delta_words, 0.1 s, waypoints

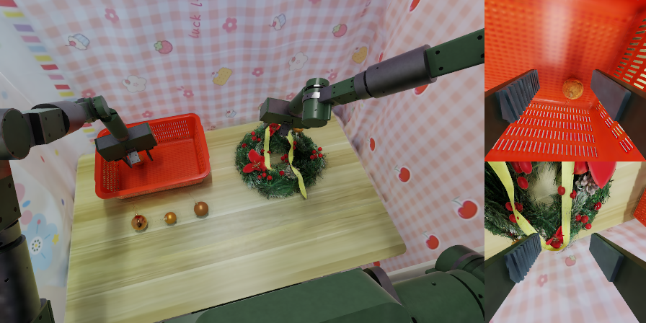R 110 677 528, -20 92 33, -97 -22 3, 63. L -345 756 450, -2 100 7, -92 0 -40, 64. Camera 828, 0 86 51, 100 0 0

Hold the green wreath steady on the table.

R right 107 down 32 away 53 tipnear 6 cw 22 tipleft 3 close 1 L right 0 tipleft 1 close 1
